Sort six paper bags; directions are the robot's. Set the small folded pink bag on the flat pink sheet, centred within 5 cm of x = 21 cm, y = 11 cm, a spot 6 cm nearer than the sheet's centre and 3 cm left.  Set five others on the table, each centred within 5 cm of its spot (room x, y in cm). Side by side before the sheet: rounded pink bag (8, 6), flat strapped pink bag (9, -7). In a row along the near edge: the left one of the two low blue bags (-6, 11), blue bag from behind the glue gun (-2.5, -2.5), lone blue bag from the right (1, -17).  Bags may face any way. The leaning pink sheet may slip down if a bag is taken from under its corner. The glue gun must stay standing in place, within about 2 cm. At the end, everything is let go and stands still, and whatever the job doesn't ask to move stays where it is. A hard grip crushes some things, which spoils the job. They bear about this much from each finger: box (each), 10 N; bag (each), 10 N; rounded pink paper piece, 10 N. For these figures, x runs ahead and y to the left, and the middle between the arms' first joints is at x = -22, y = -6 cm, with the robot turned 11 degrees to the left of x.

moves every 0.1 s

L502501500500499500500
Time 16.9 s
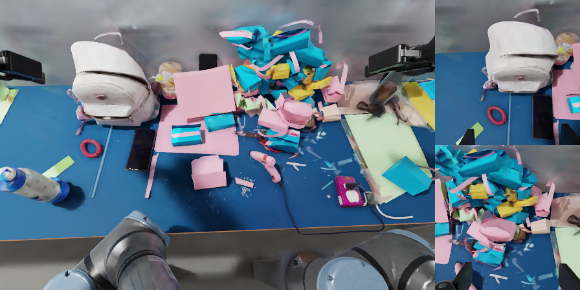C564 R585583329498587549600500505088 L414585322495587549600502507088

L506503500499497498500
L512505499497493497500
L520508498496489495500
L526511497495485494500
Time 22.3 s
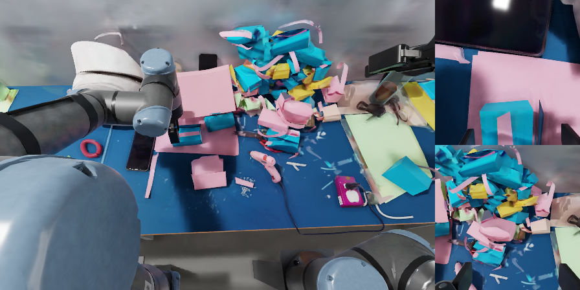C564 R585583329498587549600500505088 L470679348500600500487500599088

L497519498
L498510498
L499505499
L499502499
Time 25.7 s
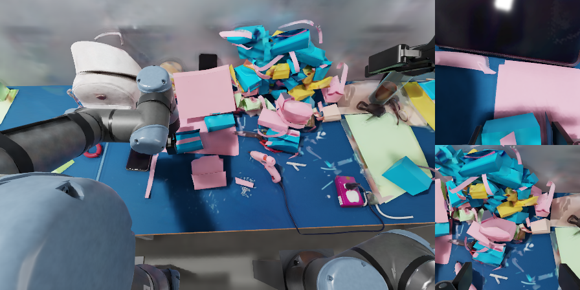C564 R585583329498587549600500505088 L468682339500600500487500599073

L499500495
L500500495
L500501495
L500501497
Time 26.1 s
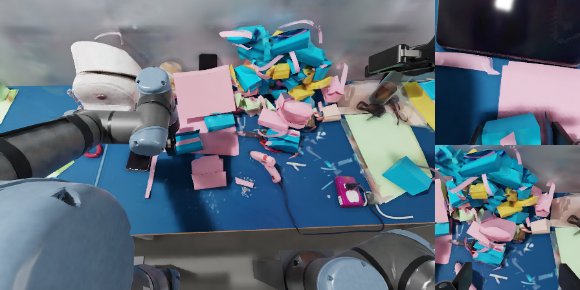C564 R585583329498587549600500505088 L468682338500600500487500599073

L500501498
hold
hold
hold
L500500499500500500515
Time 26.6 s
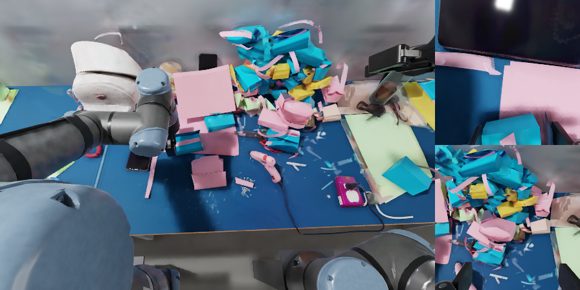C564 R585583329498587549600500505088 L468683337500600500487500599073

L500500500500500500515
L500500500500500500515
L500499500500500500515
L504500501500498500500
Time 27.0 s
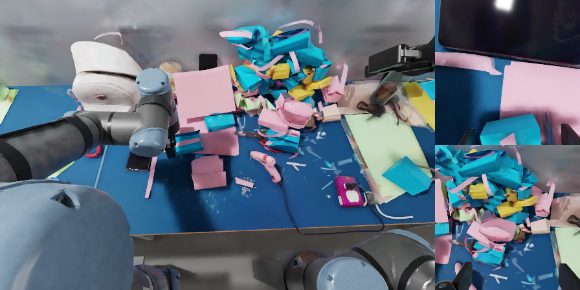C564 R585583329498587549600500505088 L468683337500600500487500599088

L509500502
L512500504500496500500
L515500504500496500500
L515500504500496500500
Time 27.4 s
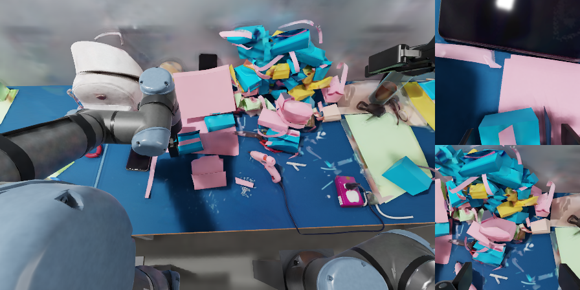C564 R585583329498587549600500505088 L470682338500600500484500599088

L514500504500496500500
L513500504500496500500
L512501503500497500500
L511501503
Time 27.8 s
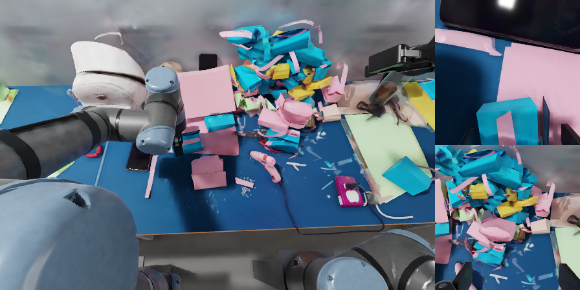C564 R585583329498587549600500505088 L473682339500600500481500598088

L510501503500498500500
L509501503
L508501502500498500500
L507501502
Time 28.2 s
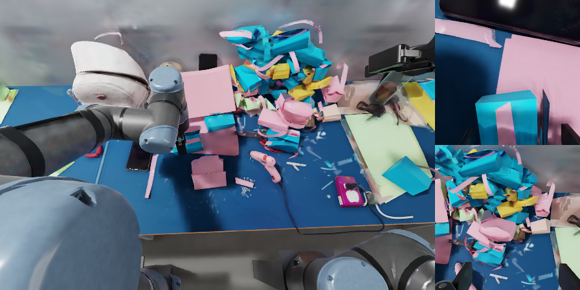C564 R585583329498587549600500505088 L476682339500600500480500598088

L506500502500498500500
L506500502
L506500502
L505501502500498500500
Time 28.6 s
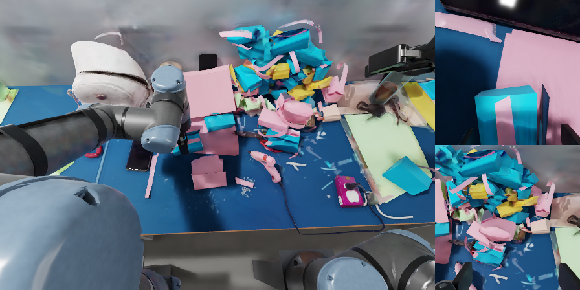C564 R585583329498587549600500505088 L477682340500600500478500598088

L505501501
L505501501
L505500501
L505500502
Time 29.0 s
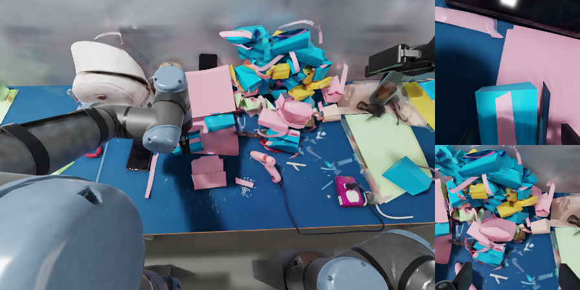C564 R585583329498587549600500505088 L478682340500600500477500597088

L505500502499499500500
L505501502
L505501501
L504501501500499500500
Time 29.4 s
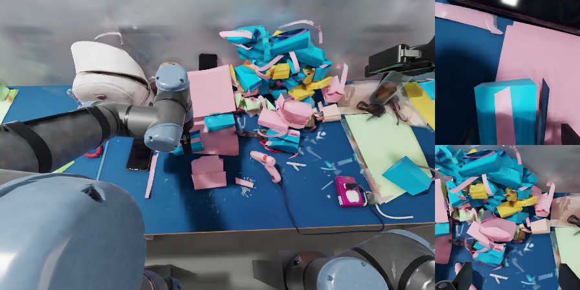C564 R585583329498587549600500505088 L479682340500600500476500597088

L503501501
L503501500
L502500501
hold
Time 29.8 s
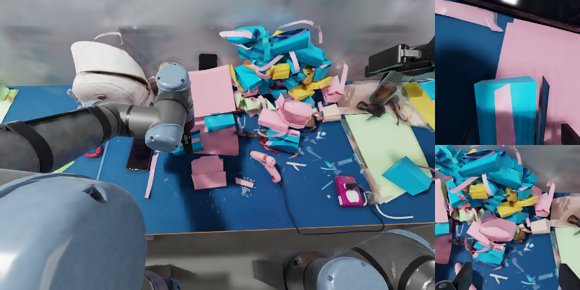C564 R585583329498587549600500505088 L479682341500600500476500597088

hold
hold
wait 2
L500500500500500500480
L500501500500500500480
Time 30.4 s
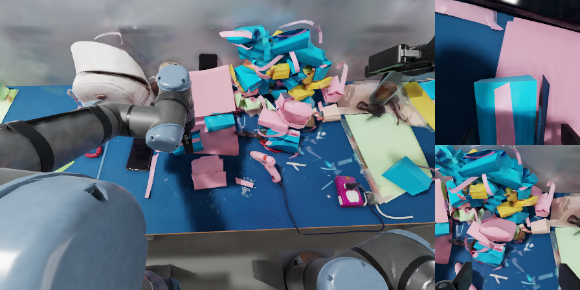C564 R585583329498587549600500505088 L480683341500600500476500597088

L500500499500500500480
hold
L500500500500500500493
hold
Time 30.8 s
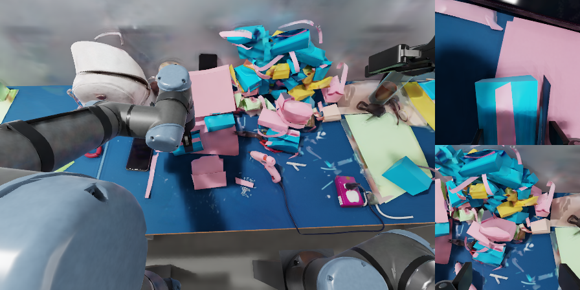C564 R585583329498587549600500505088 L480683341500600500476500597068

L500494499
L500488499
L500482499
L500477501
L500475501
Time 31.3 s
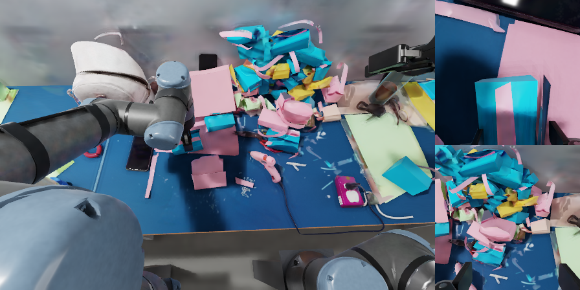C564 R585583329498587549600500505088 L480679340500600500476500597068

L500481501
L500486501
L500492501
L500495501
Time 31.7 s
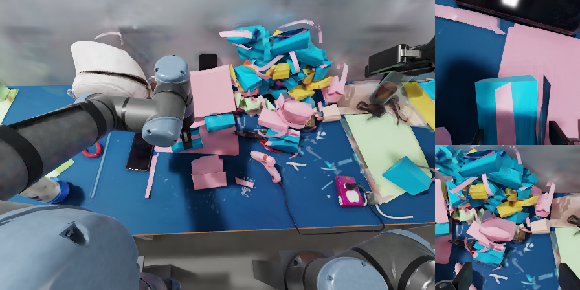C564 R585583329498587549600500505088 L480676340500600500476500597068

L500497501
L500498501
hold
hold
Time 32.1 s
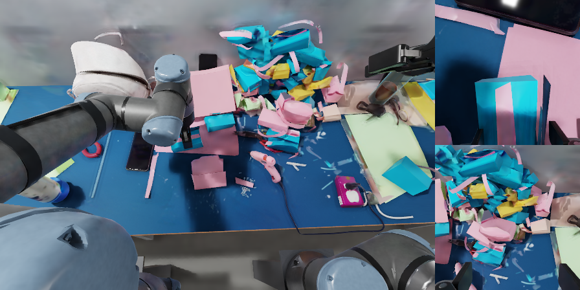C564 R585583329498587549600500505088 L480675340500600500476500597068

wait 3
L498497495
L495487482500502500500
L490476462500505500500
L485466438500508500500
L481460417500510500500
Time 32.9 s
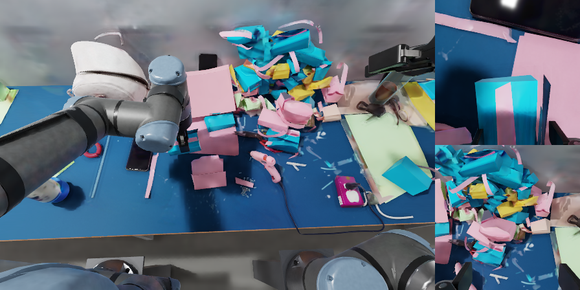C564 R585583329498587549600500505088 L478670333500600501479499598068

L479461402500512500500
L479468395500513500500
L481478397500513500500
L484488408500512500500
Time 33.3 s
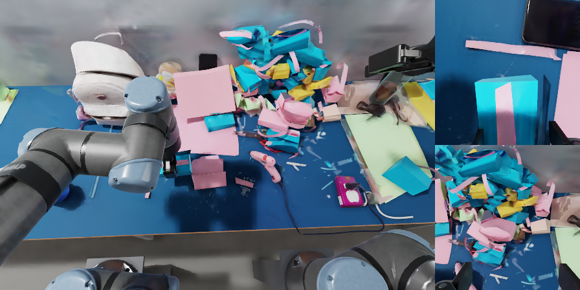C564 R585583329498587549600500505088 L473661309500600501489499599068

L489495429499509500500
L493500452499506500500
L496501472499503500500
L498502485
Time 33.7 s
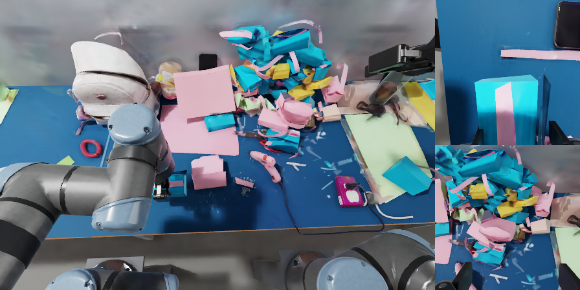C564 R585583329498587549600500505088 L471660296500600501495499600068

L499502492
L499502496
L499502498
L499501499
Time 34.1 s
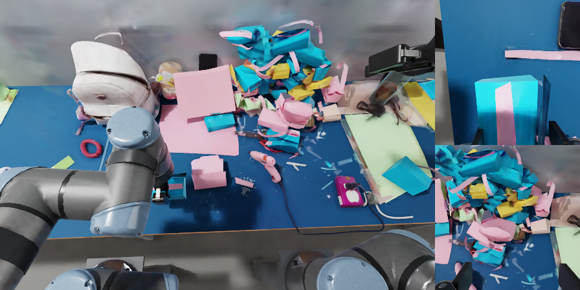C564 R585583329498587549600500505088 L471660294500600500496500600068

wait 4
L498515492500502500500
L494547472501504500500
L490577450501507500500
L490583443501507500500
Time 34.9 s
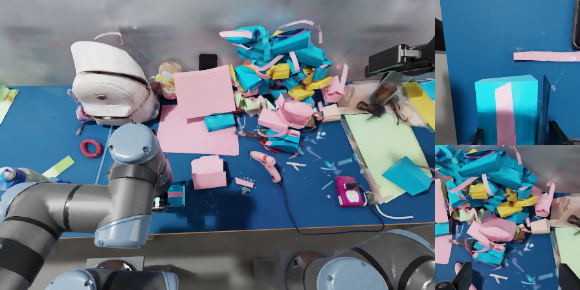C564 R585583329498587549600500505088 L470669289500600500499500600068

L492566453501506500500
L495544468501504500500
L497524482
L499511491
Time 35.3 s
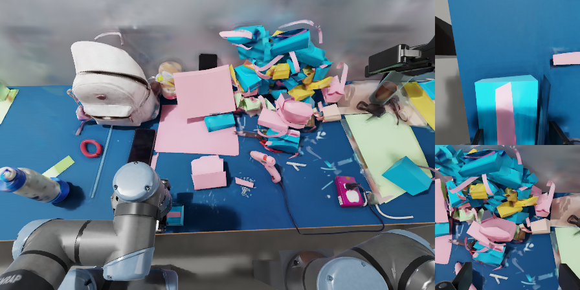C564 R585583329498587549600500505088 L468682280500600501503499600068

L499505496
L500502498
hold
hold
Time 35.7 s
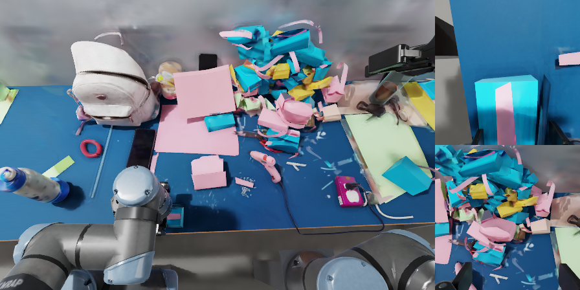C564 R585583329498587549600500505088 L468683279500600501503499600068

hold
hold
hold
L500499501499500500520
L500499501499500500520
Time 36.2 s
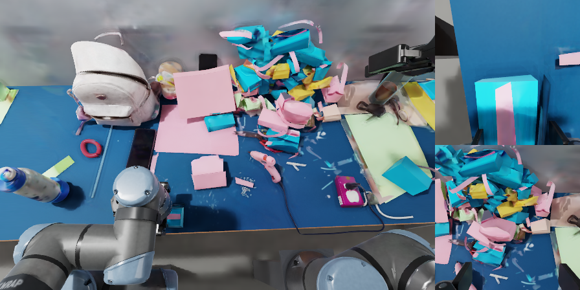C564 R585583329498587549600500505088 L468683279500600501503499600068

L500499501499500500520
L500499501500500500520
L500493500500500500507
L500488500
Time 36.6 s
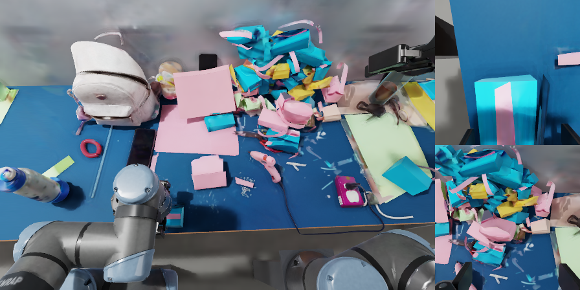C564 R585583329498587549600500505088 L468682279500600501503499600088

L500482500
L500479500
L500477500
L500476500
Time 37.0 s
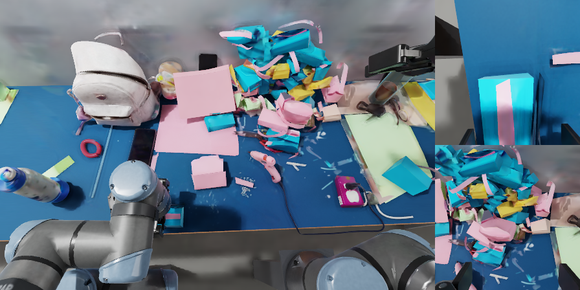C564 R585583329498587549600500505088 L468678279500600501503499600088

L500475499
L500478499
L500484499
L500490500
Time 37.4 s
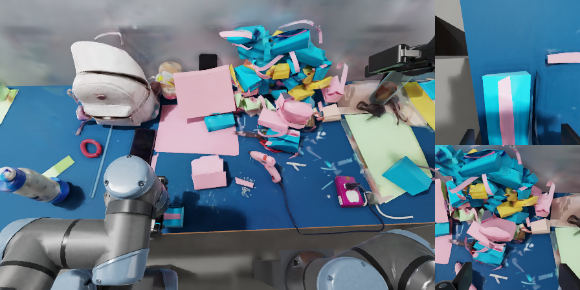C564 R585583329498587549600500505088 L468672279500600501503499600088

L500495500
L500498500
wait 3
L501498502
L504494506498499499500
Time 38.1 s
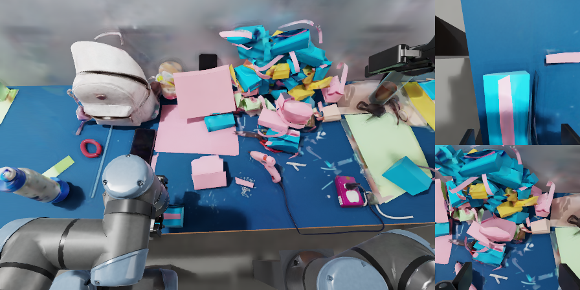C564 R585583329498587549600500505088 L468671279500600501503499600088

L509488514495498498500
L516482524491497497500
L523477535487496497500
L530476546484496497500
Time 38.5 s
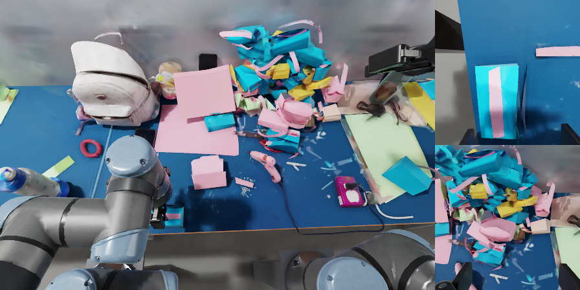C564 R585583329498587549600500505088 L471667284502600495501505600088

L537479555481495497500
L543485563479494497500
L548494567478493498500
L552504569478493499500
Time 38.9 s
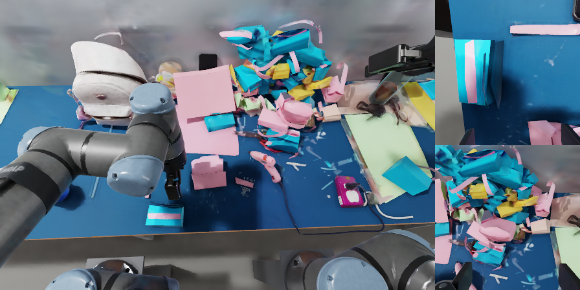C564 R585583329498587549600500505088 L481663298505597478496522598088

L553514567478493501500
L552522561479494502500
L548527553482494502500
L542528542485495502500
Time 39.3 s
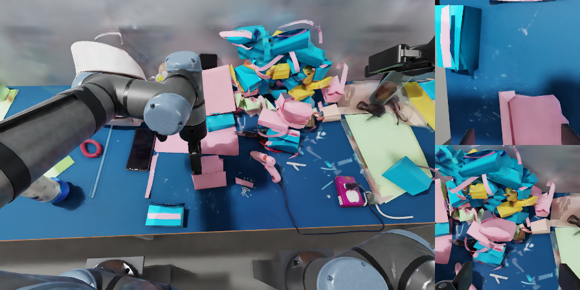C564 R585583329498587549600500505088 L493666313506592462491538592088

L532524531489496502500
L521517519492498501500
L512511511495499501500
L506506505
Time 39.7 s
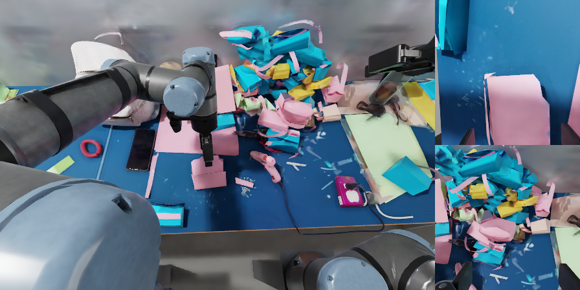C564 R585583329498587549600500505088 L499671319506589456488545589088

L503503502
L501502501
hold
hold
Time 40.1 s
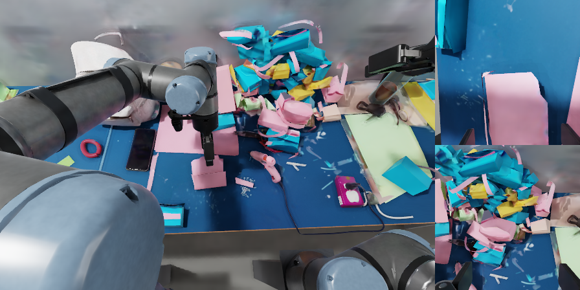C564 R585583329498587549600500505088 L499671320506589455488546588088

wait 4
L501511495
L501530484
L502540478
L501535480
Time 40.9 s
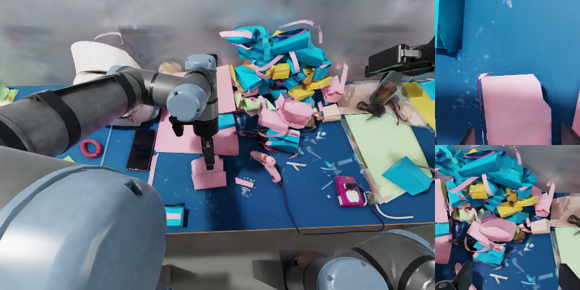C564 R585583329498587549600500505088 L500677317506589455488546588088

L501525485
L500515491
L500508495
L500504497
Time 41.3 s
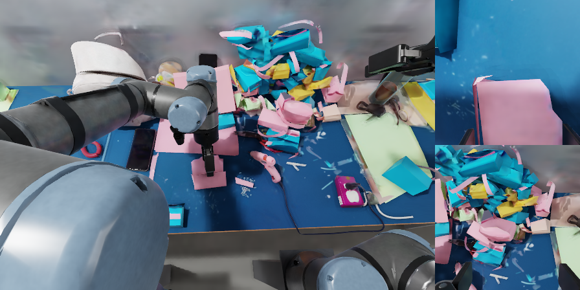C564 R585583329498587549600500505088 L500681314506589455488546588088

L500502499
hold
hold
hold
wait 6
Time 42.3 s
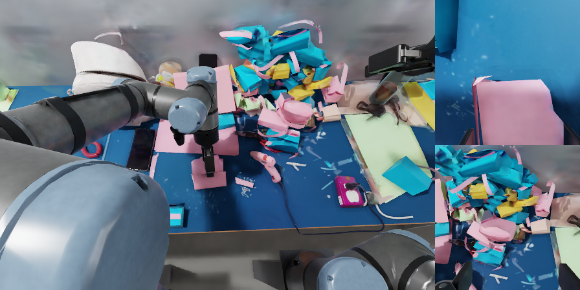C564 R585583329498587549600500505088 L500682314506589455488546588088

hold
L500500500501500500488
L500500500501500500488
L500500500501500500488
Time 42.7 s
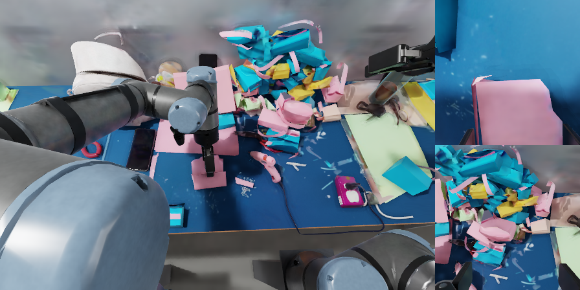C564 R585583329498587549600500505088 L500682314506589455488545588083

hold
hold
L500499499
L500494502
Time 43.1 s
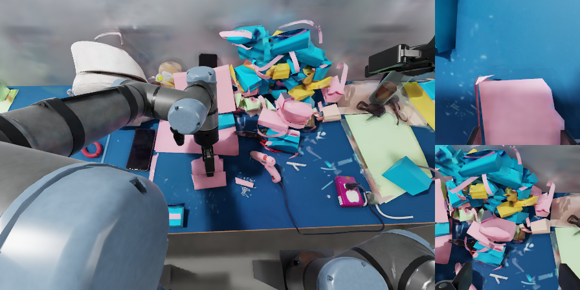C564 R585583329498587549600500505088 L500682314506589456488545589076

L499489505
L499484507
L499480510
L499478511
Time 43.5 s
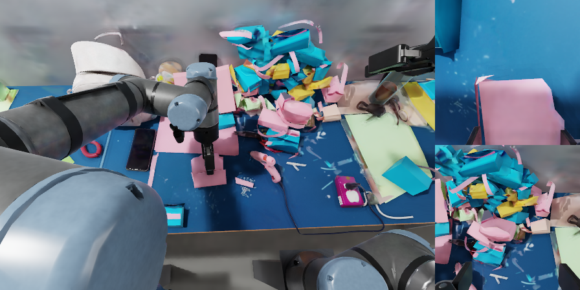C564 R585583329498587549600500505088 L500679315506589456488545589076

L498480511
L499485509
L499490506
L499494504
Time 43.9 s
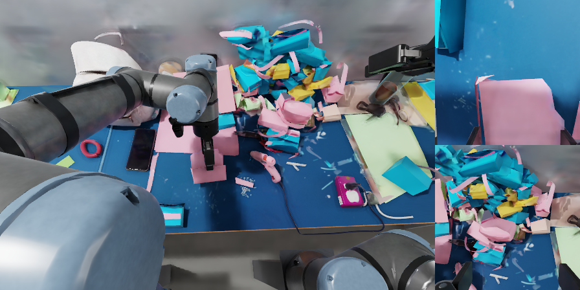C564 R585583329498587549600500505088 L499675317506589456488545589076

L499497503
L499498502
L500499502
hold
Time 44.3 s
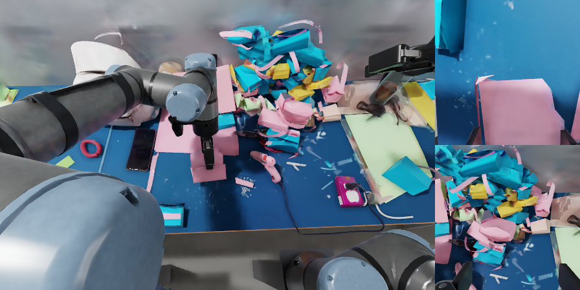C564 R585583329498587549600500505088 L499674318506589456488545589076

hold
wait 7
L499500500500502500500
L497500501501505500500
L494501503502511499500
